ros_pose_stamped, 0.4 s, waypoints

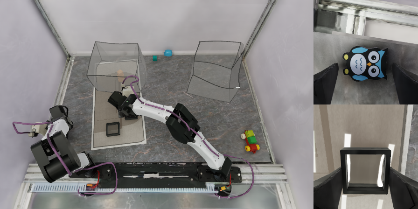R 306 140 25, 54 9 -84, 14 -99 -1, 68. L 136 492 25, -15 68 -72, 98 19 -2, 84. Camera -167 -24 966, 49 2 -87, 3 -100 -1
right_pose: {position: {x: 0.3059, y: 0.1401, z: 0.0251}, orientation: {x: -0.956, y: -0.067, z: -0.283, w: 0.027}}
right_gripper: {position: 0.0684}
left_pose: {position: {x: 0.1359, y: 0.4919, z: 0.0252}, orientation: {x: -0.594, y: -0.712, z: -0.231, w: 0.295}}
left_gripper: {position: 0.0841}

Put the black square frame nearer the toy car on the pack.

right_pose: {position: {x: 0.3100, y: 0.1362, z: 0.0271}, orientation: {x: -0.952, y: -0.070, z: -0.298, w: 0.020}}
right_gripper: {position: 0.0275}
left_pose: {position: {x: 0.1362, y: 0.4918, z: 0.0245}, orientation: {x: -0.596, y: -0.708, z: -0.234, w: 0.296}}
left_gripper: {position: 0.0848}
